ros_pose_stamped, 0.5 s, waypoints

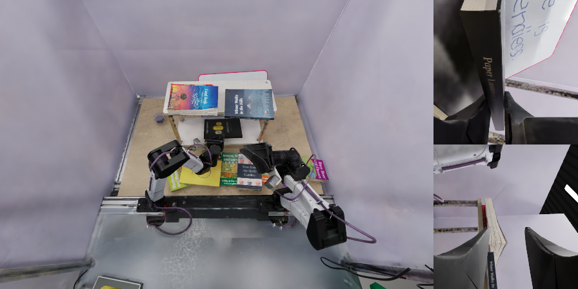R 130 -106 360, -13 98 16, -16 -18 97, 41. L 354 -27 104, 97 -11 -21, 21 1 98, 16. Camera -176 -3 952, 49 1 -87, 0 -100 -1
right_pose: {position: {x: 0.1300, y: -0.1061, z: 0.3605}, orientation: {x: -0.102, y: 0.640, z: 0.761, w: 0.020}}
right_gripper: {position: 0.0412}
left_pose: {position: {x: 0.3541, y: -0.0267, z: 0.1035}, orientation: {x: 0.569, y: 0.530, z: 0.411, w: 0.476}}
left_gripper: {position: 0.0156}

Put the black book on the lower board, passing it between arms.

right_pose: {position: {x: 0.1299, y: -0.1061, z: 0.3609}, orientation: {x: -0.102, y: 0.640, z: 0.761, w: 0.020}}
right_gripper: {position: 0.0407}
left_pose: {position: {x: 0.3588, y: -0.0146, z: 0.0968}, orientation: {x: 0.563, y: 0.538, z: 0.422, w: 0.465}}
left_gripper: {position: 0.0000}
